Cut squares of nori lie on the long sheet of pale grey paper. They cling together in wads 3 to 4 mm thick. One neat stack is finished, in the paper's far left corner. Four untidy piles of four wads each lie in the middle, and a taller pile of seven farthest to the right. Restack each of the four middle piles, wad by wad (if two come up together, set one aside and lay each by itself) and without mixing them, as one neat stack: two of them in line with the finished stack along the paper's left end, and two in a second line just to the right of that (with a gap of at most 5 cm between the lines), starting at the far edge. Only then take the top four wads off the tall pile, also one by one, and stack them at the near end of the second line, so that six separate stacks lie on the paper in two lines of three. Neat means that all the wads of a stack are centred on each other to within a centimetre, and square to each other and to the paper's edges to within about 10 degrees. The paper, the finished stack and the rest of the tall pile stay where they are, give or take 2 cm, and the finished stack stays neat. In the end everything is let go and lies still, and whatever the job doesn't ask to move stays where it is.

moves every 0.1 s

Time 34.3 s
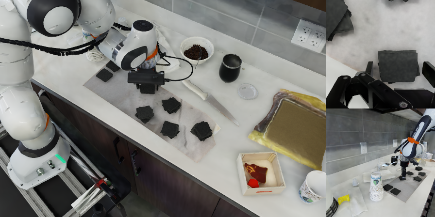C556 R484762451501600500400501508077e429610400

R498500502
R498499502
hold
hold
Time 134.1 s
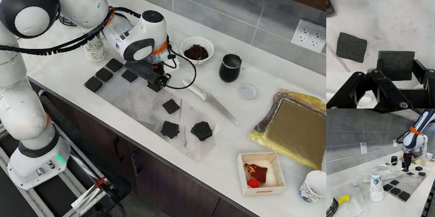C556 R492747444500600500420500560049e421604393

R503500499
R503500500
R503500500
R502500501
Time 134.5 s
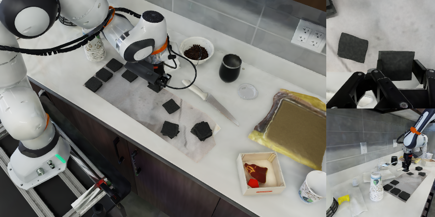C556 R493747443500600499420500560049e421604393

R502500502
R502500502
R502501501
hold
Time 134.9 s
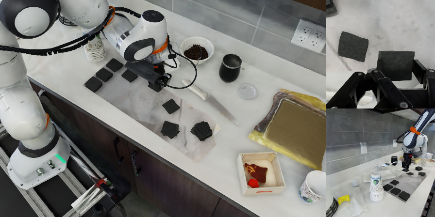C556 R493747444500600500420500560049e421605393

hold
hold
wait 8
R490502509
R479505518
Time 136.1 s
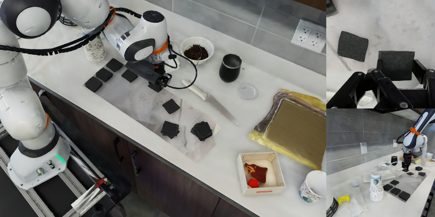C556 R493747445500600500420500560049e421605393

R470507526
R463509530
R460510529
R460510528
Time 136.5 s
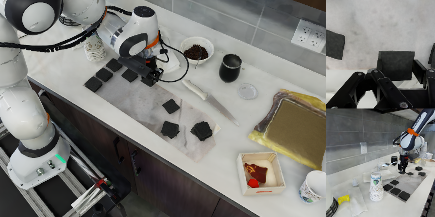C556 R484750454500600500420500560049e421605396

R461510526
R462510526
R462512526
R462514526
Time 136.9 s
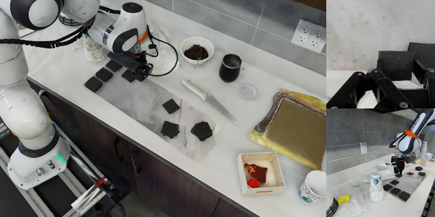C556 R474753463500600500420500560049e420606399

R463516524
R465518523
R473519516
R481520510
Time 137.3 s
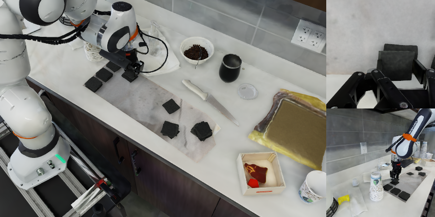C556 R465758470500600500420500560049e421608404

R489514504
R494509500
R497503499
R498500500
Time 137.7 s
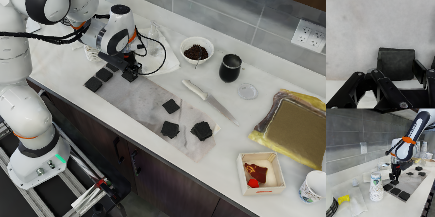C556 R463761470500600500420500560049e422609406

R498499500
R498499500
R498499500
hold
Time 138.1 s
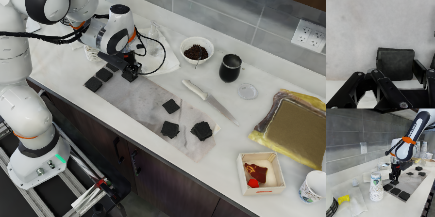C556 R463761471500600500420500560049e422609406

hold
R500499498
R500499498
R500499498
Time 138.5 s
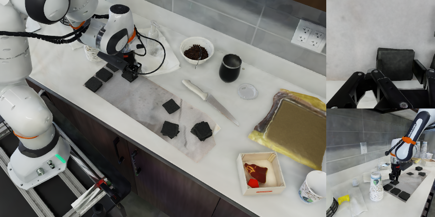C556 R463761471500600500420500560049e422609406

R500499499500501500514
R499500499500501500512
R500496499500500500528
R500491498500500500522
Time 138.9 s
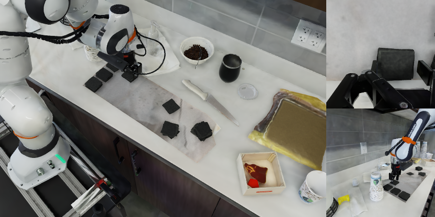C556 R463761471500600500421500561068e422609406

R509485489500502500513
R518480480500504500500
R525483470499505501500
R529488464499506502500
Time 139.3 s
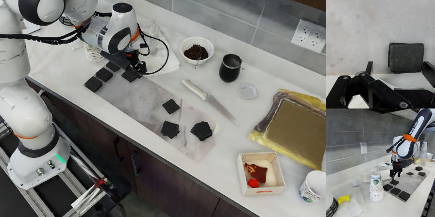C556 R469756467502600500423502564076e421607403

R529493462499505503500
R528497463500505503500
R527499464500505503500
R526499465500504503500
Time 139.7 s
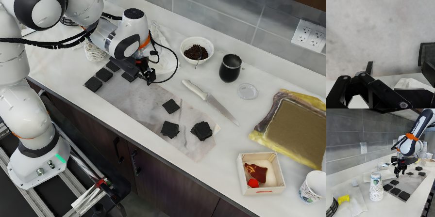C556 R480756457502600500428502569076e422607400

R527499466500504503500
R527499467500504503500
R528498468500505503500
R529498469500505503500
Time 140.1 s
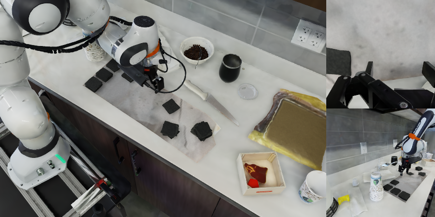C556 R488755447502600499433502574076e424607397

R531498470500504503500
R531499470501504503500
R531506471501504503500
R529512474501504503500
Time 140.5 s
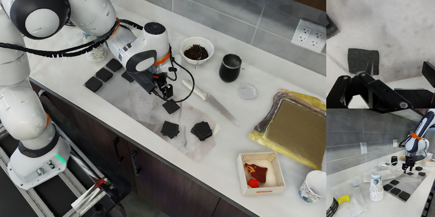C556 R497754437503600499437502578076e426607395

R523515480500503503500
R520517485500502503500
R519516489501501503500
R518514490501501503500
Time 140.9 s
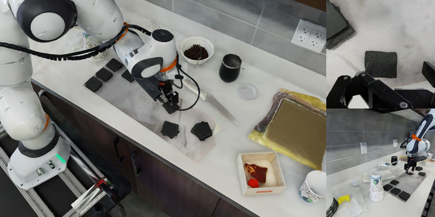C556 R503757432502600498440502580076e430609395

R517513491
R515512492501501502500
R511510495
R509511497
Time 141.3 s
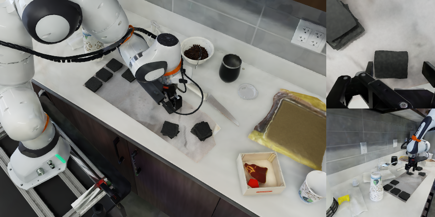C556 R506759429501600498442502581076e433610395

R508512498502501502500
R508513497502502502500
R509514497502502501500
R508512498
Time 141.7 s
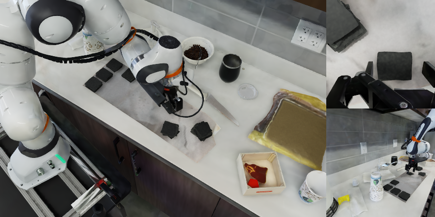C556 R507761428501600498444502583076e434611396

R507510500
R506508501
R505506501
R505506501
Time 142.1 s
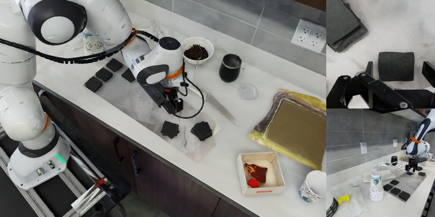C556 R507762428501600498444502583076e435612396

R505506501
R504506501
R503505501
R501503502
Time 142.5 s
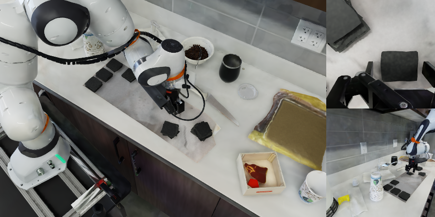C556 R508763428500600499444501583076e437613396

R500501502
R499499502
R499498501
R499498500
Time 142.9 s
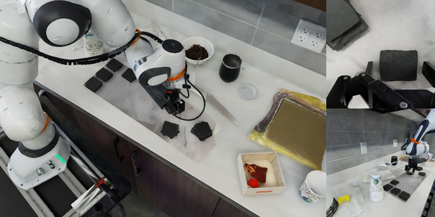C556 R508763428500600500444500583076e437613396

R499498499
R499498499
R499498499
R499498499
R499498499
R499498499
R499498499
R499498499
R498499499
R498499499
R498500499
R498500499
R498500499500500501460
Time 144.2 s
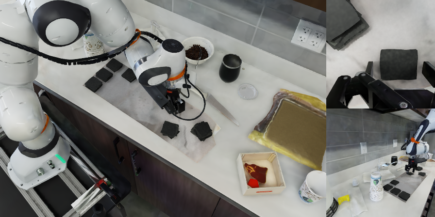C556 R509763428500600500444500583075e437613396

R498500499500500501460
R498500499500500501460
R498500500500500501460
R498495500500500500460
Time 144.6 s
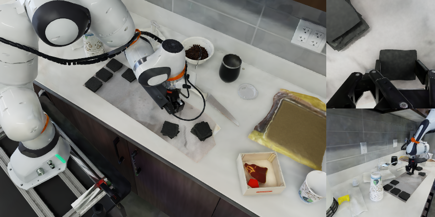C556 R508763428500600500444500583054e437613396

R498492500500500500460
R489486509500494500460
R479482519500488501460
R479484518499489501490
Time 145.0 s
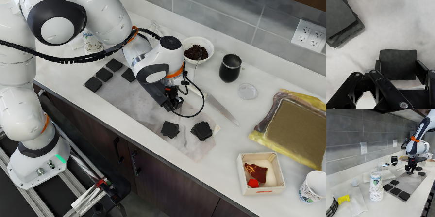C556 R506760431500600501439499579054e434611395

R474484522499488500490
R474486522499487500490
R473487522498487499490
R479490516498489499490
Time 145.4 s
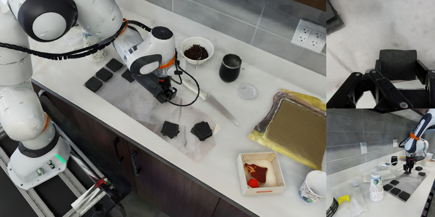C556 R498756438499600501430499572054e429608395

R479480516498487499490
R478469517498484499490
R484472513499487499490
R490480508499492499490
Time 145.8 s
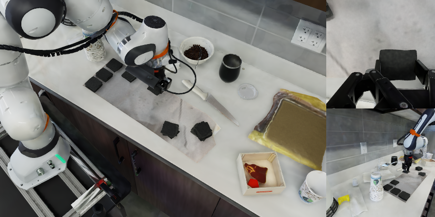C556 R493750443499600501422499563054e423606393

R495490502499496499490
R498498499
hold
hold
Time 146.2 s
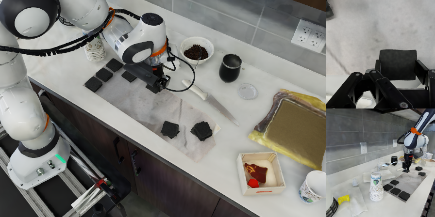C556 R492748443499600501421499561054e421604392

hold
hold
R502500500
R502500500
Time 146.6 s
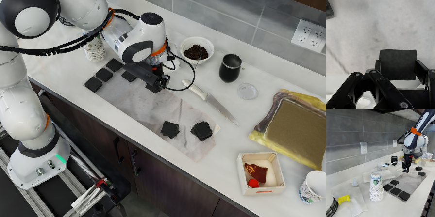C556 R491748443500600500420500560054e421604392

R502500500
R502500501
hold
hold
hold
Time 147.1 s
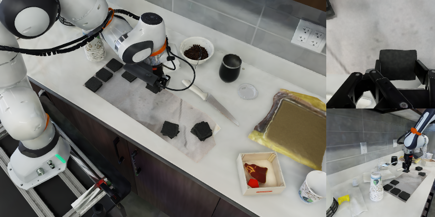C556 R492748443500600500420500560054e421604393

hold
hold
hold
hold
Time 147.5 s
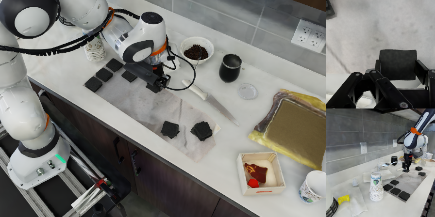C556 R492748443500600500420500561054e421604393

hold
hold
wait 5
R490502509
R481504518
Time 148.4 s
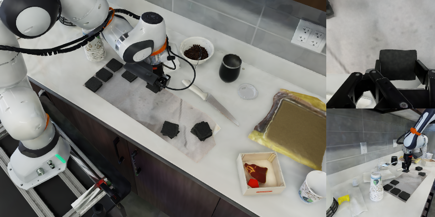C556 R491748444500600500421500561054e421605393

R472505525
R467506529
R465506529
R465506527
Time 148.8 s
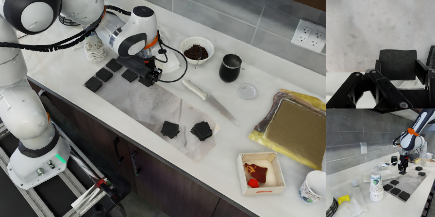C556 R483750453499600499420500560054e420605396

R466507527
R467508526
R467511527
R467514527
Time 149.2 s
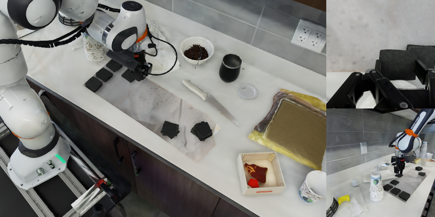C556 R473751462499600498420500560054e419605399

R469517526
R470519525
R478520518
R486521512
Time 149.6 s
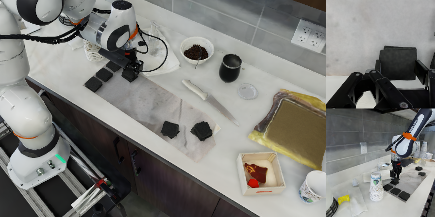C556 R464756469499600498420501560054e420607403

R494515507
R499509504
R501504503
R501500503
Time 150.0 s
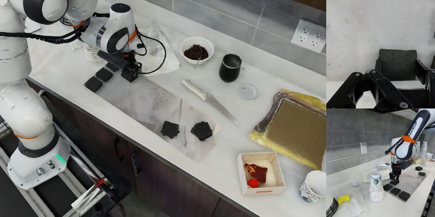C556 R463760470499600498420500560054e421609405

R501499503
hold
hold
hold
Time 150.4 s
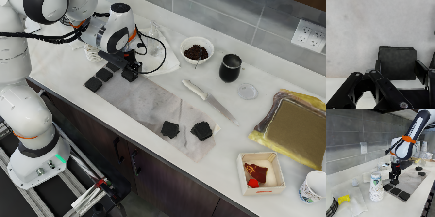C556 R464759471500600500420500561054e421609405

R499501498
R498501498
R498501498
R499500498
R499501499500501500514
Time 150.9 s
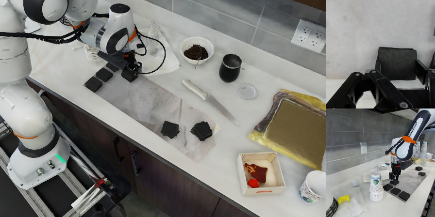C556 R463760470500600500420500561054e421609406

R500501499500501500512
R501496498500500500521
R501491498500500500515
R507485487500500500507
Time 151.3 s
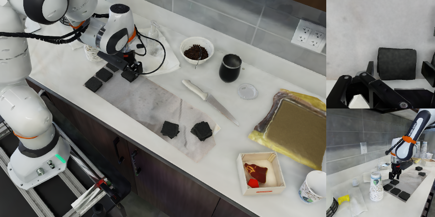C556 R463760470500600500421500561075e421608405

R513479477
R518476464
R520475456
R518476455
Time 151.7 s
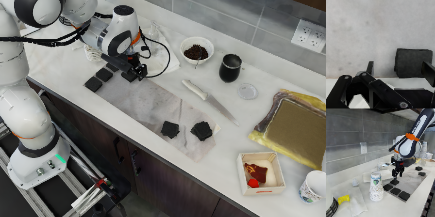C556 R470756462501600500422501562075e420606400

R517480454
R517484453
R515488456499498502500
R515490455499498502500
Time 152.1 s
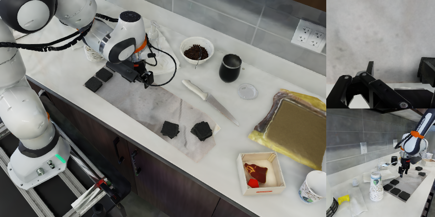C556 R476753450502600500422502562075e418604394

R516490455500498502500
R515490459500498502500
R516490458500498502500
R517490457500498502500
